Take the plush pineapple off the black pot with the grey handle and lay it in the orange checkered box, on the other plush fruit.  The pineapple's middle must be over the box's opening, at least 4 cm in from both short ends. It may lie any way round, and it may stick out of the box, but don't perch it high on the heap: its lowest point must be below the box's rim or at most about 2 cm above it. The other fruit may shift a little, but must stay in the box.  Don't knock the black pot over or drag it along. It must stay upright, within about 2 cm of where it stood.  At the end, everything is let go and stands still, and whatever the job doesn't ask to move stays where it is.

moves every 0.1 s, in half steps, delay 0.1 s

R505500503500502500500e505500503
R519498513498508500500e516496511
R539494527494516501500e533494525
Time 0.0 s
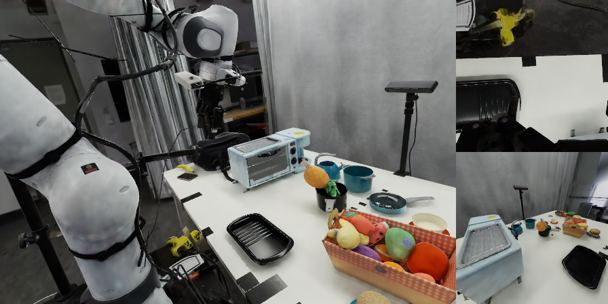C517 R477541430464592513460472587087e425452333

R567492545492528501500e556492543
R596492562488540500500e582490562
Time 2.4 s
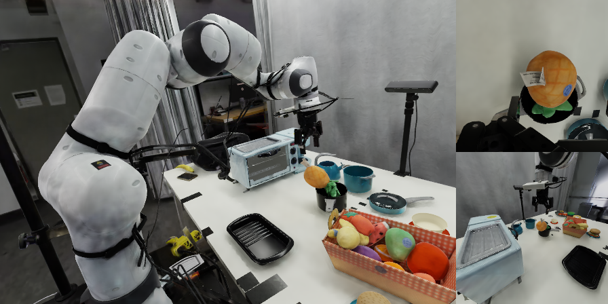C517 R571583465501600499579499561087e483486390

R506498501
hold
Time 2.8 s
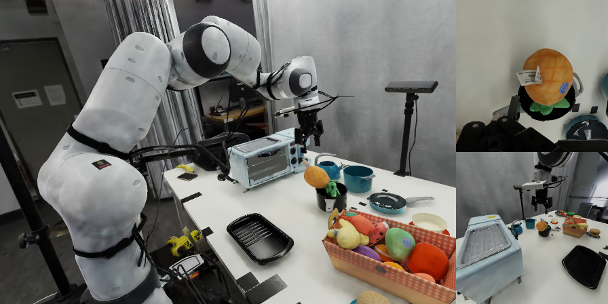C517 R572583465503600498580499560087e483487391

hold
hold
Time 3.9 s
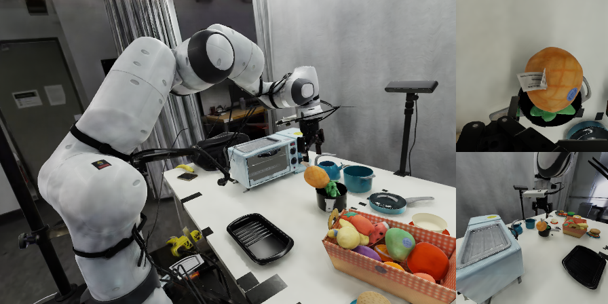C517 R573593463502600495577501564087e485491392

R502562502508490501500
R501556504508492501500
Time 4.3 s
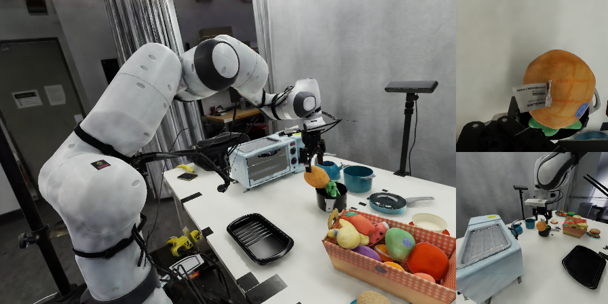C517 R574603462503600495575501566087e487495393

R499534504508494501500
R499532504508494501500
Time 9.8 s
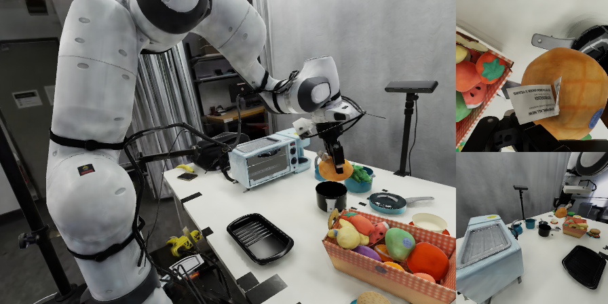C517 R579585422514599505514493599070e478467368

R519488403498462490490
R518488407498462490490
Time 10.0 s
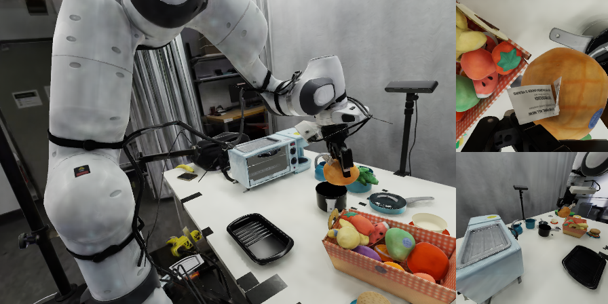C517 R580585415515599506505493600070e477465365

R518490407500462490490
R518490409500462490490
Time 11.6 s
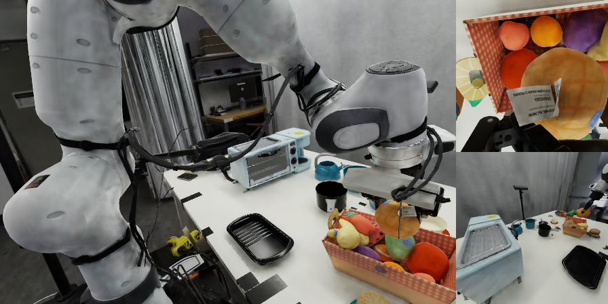C517 R586593364520596520435498576070e480463345

R529596493501486494490
R533584500501494496490
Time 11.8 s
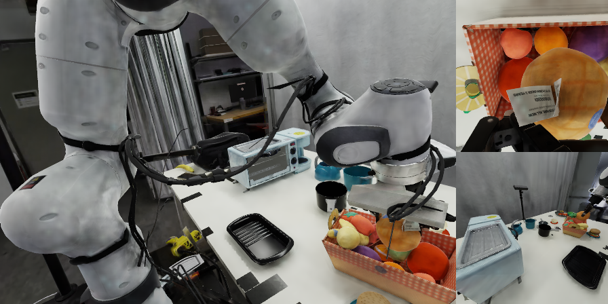C517 R585600362520596521430498572070e484465344

R535572502
R539554503
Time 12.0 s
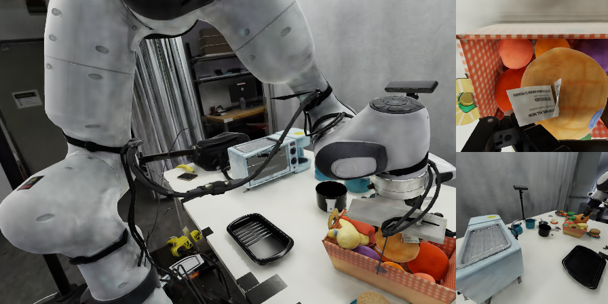C517 R585607362519596521429499571070e487468344

R541540501
R538528499
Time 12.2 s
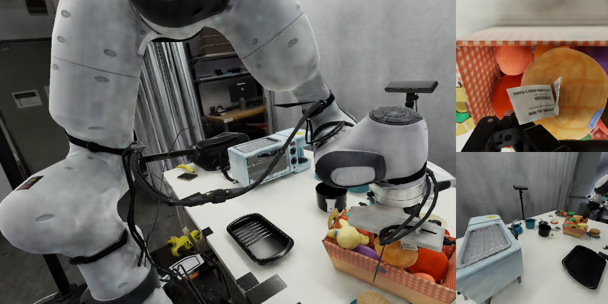C517 R585610363519596521429499570070e490470344

R534524498
R532518498502500498517
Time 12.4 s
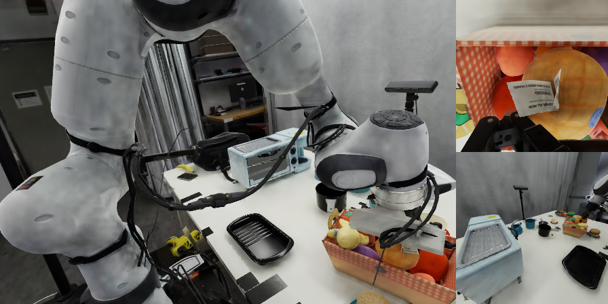C517 R586611363520596521429499570070e491471344

R532516498502500498517
R531514501502500498517
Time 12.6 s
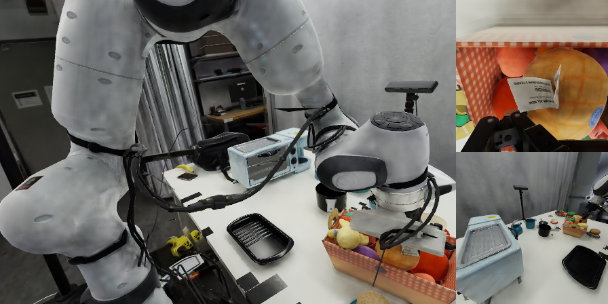C517 R586612363520596521429499570073e491471344

R531512501502500498511
R533510500
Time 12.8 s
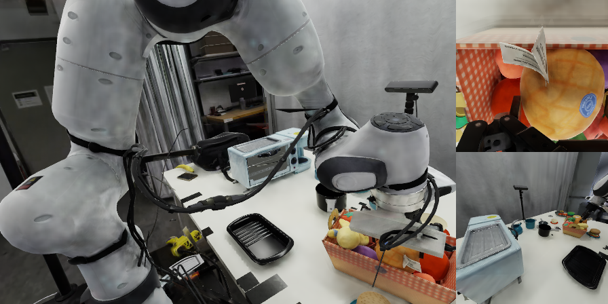C517 R585613363519596521429499570086e492471344

R533506500
R530506499
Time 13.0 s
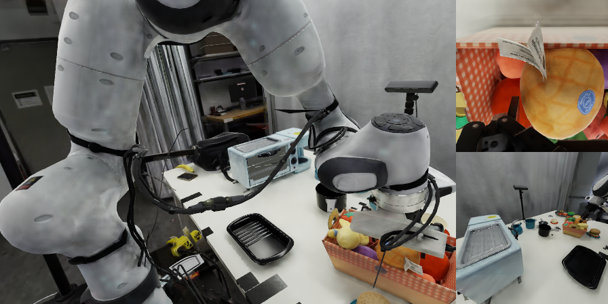C517 R586613363520596521429499570087e492472344

R520506498
R512506498
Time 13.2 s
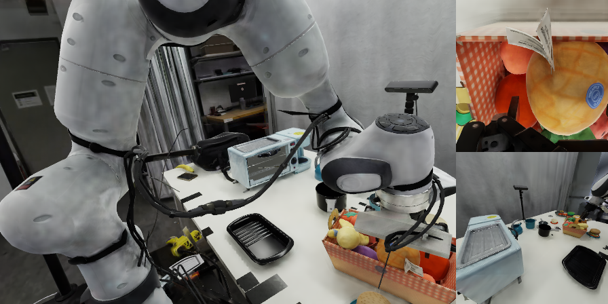C517 R589613363520596522429499570087e493473343

R504502499
hold
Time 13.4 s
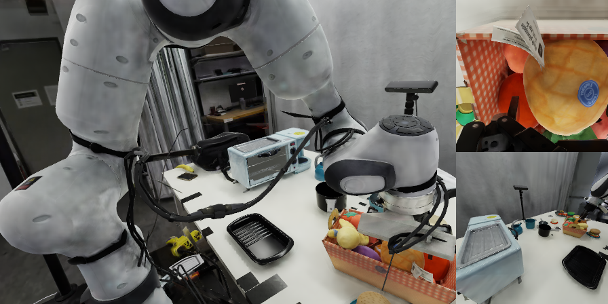C517 R590614362521595522429499570087e494474343

R496496501
R491478497
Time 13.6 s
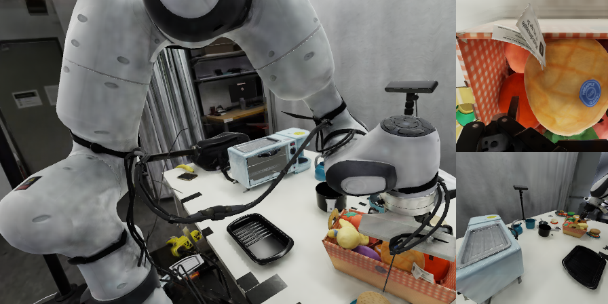C517 R590614363521595522429499570087e495474343

R486458490
R476420482
R465388474
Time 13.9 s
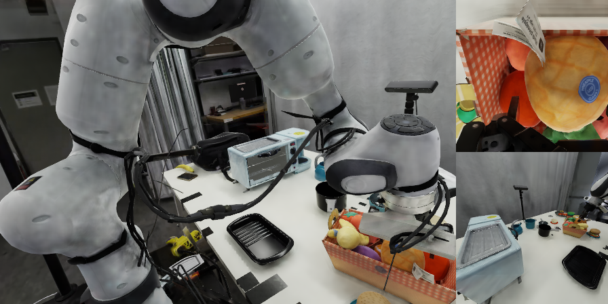C517 R591613362522595522429500570087e494473343

R452370470
R441364466
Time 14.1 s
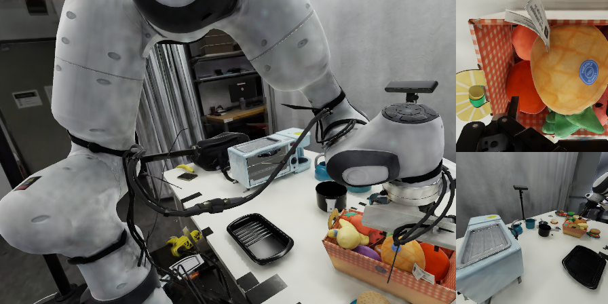C517 R592606361523595522429501570087e490470342

R439386468
R441410474497502507500
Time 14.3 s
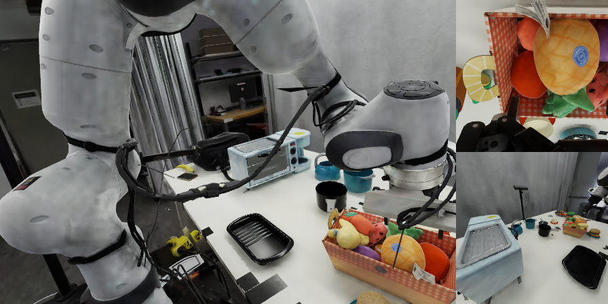C517 R591596359523594523428501569087e484465342

R446448483497504507500
R453476488497504507500
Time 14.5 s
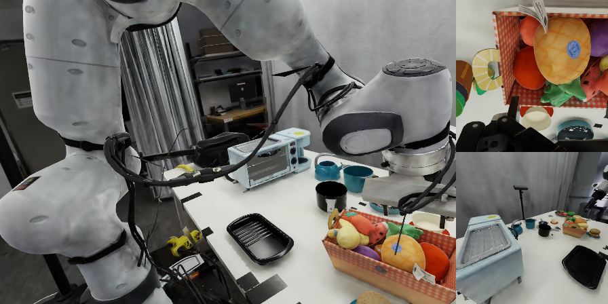C517 R589589358524594523427501569087e479462342

R460492491499506508500
R466498492499506508500
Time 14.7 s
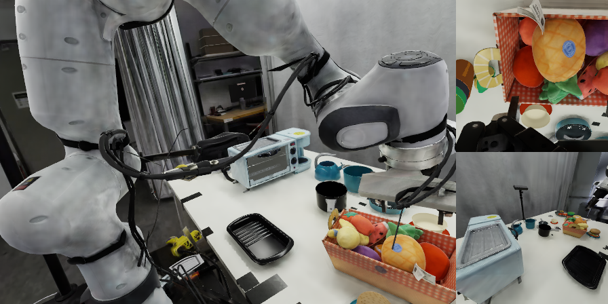C517 R588588358524594523427502569087e477461342

R470496493499506508500
R472494493499504506500
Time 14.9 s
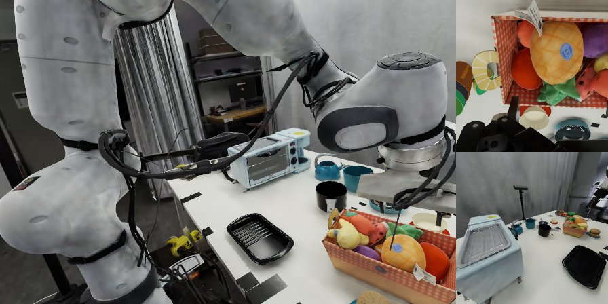C517 R587588357523595523428501569087e477461342

R477492494499504506500
R483492497
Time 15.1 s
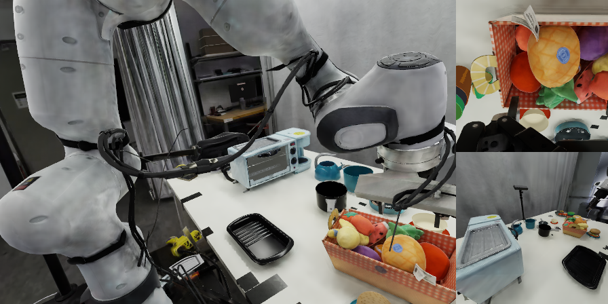C517 R585588357522595522428500570087e476460342

R490494500
R496498503
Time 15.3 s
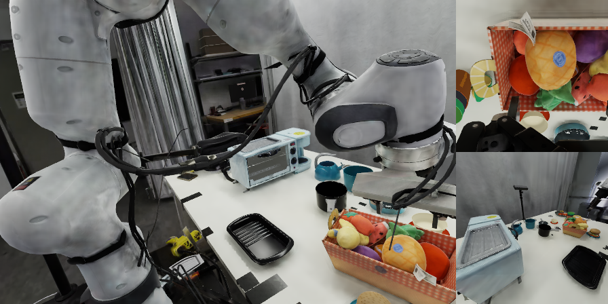C517 R584588356521595522429499571087e475460342

hold
R503504504
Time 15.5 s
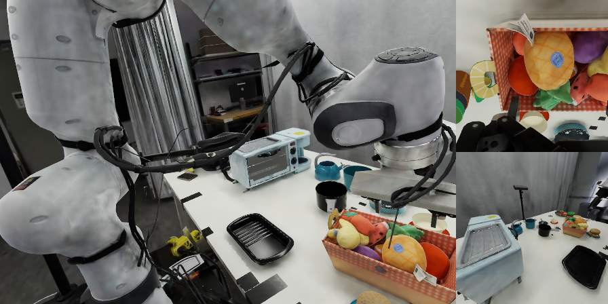C517 R583587356521595522429499571087e474459342

R505504503
R504502501
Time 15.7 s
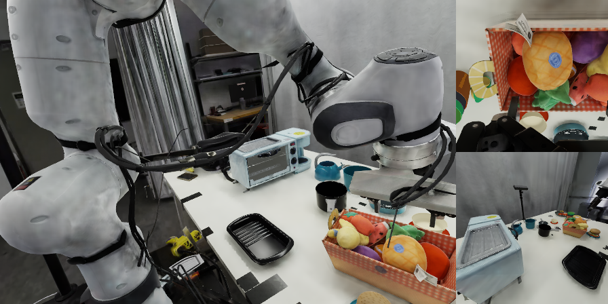C517 R583587357521595522429499571087e474459342

R504502501
R504502499
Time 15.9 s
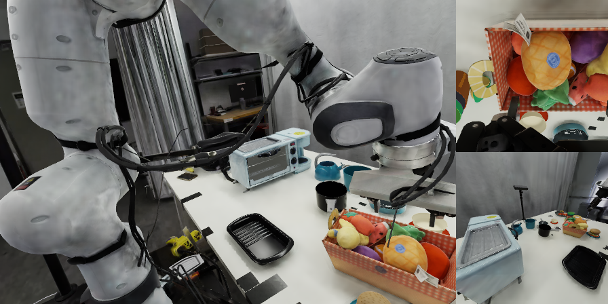C517 R583587357521595522429499571087e474459342

R504502499
R504502499
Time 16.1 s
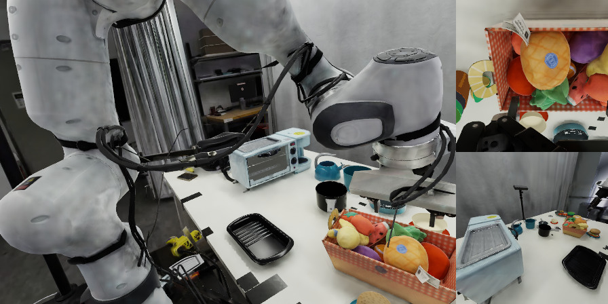C517 R583587357521595522429499571087e474459342

R504502499
R504502501
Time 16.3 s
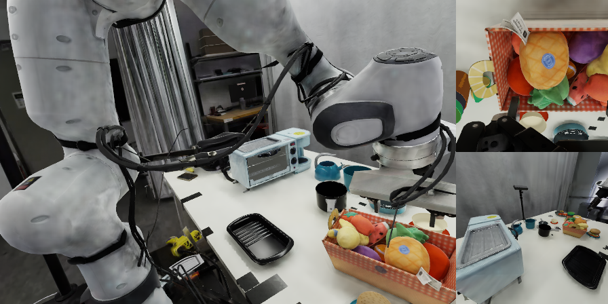C517 R583587357521595522429499571087e474459342

R504502501
R504502501
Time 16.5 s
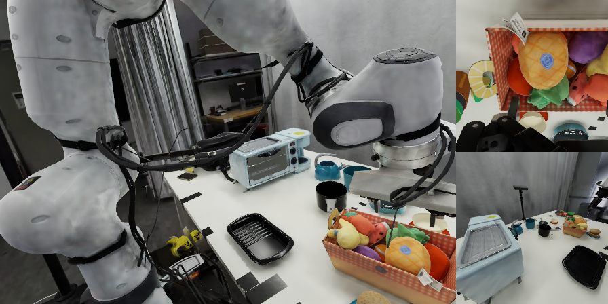C517 R583587357521595522429499571087e474459342

R504502501
R504502501
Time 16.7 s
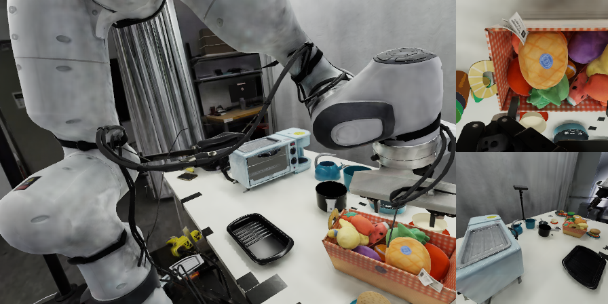C517 R583587357520595522429499571087e474459342

R504502501
R506500501
R506500499
R504500499
hold
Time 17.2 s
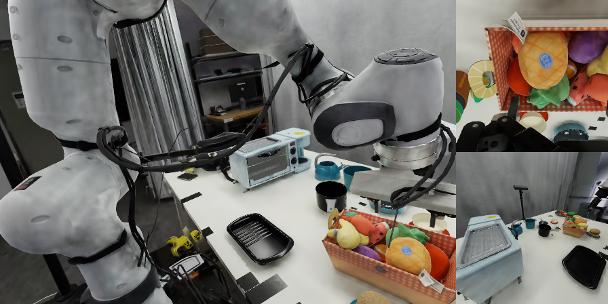C517 R583587357520595522429499571087e474459342

hold
hold
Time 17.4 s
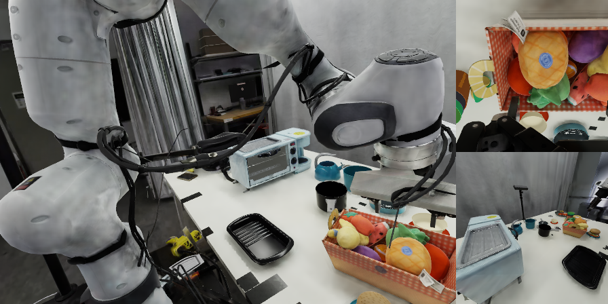C517 R584587357520595522429499571087e474459342

hold
hold
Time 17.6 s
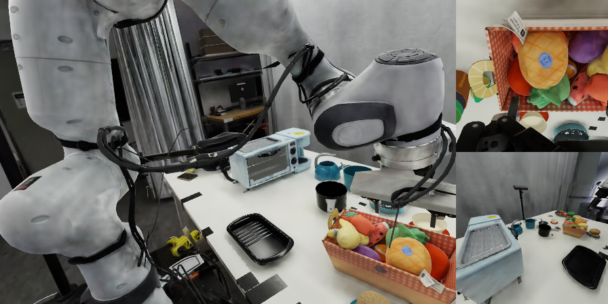C517 R584587357520595522429499571087e474459342

hold
hold
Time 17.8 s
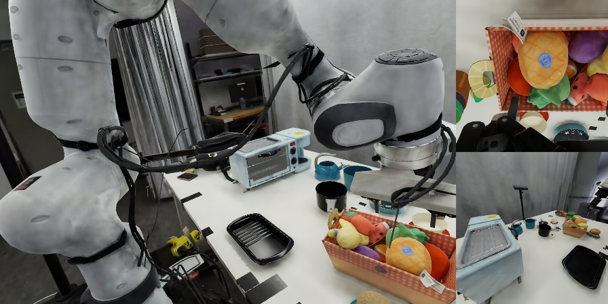C517 R584587357520595522429499571087e474459342

hold
hold
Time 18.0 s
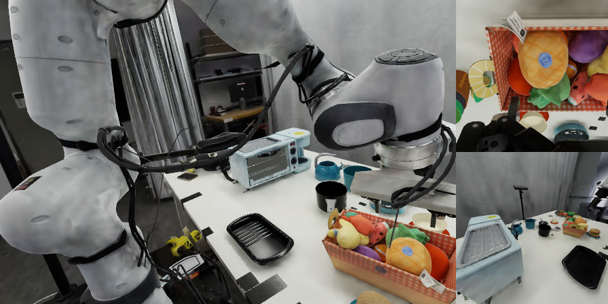C517 R584587357521595522429499571087e474459342

hold
hold
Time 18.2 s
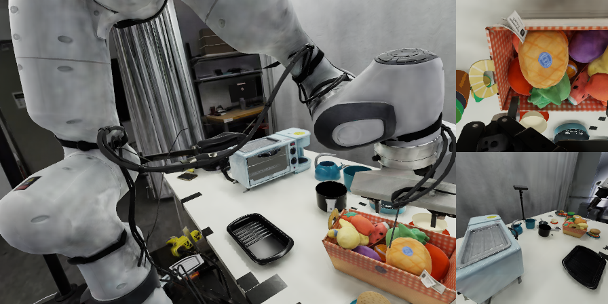C517 R584587357521595522429499571087e474459342

hold
hold
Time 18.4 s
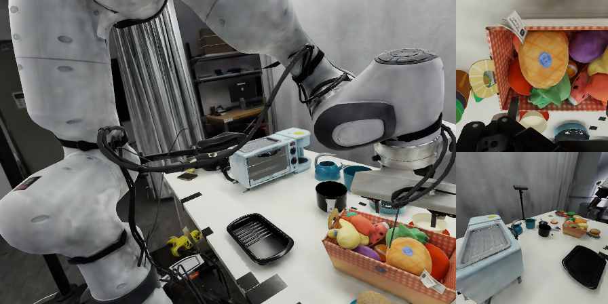C517 R584587357521595522429499571087e474459342

done
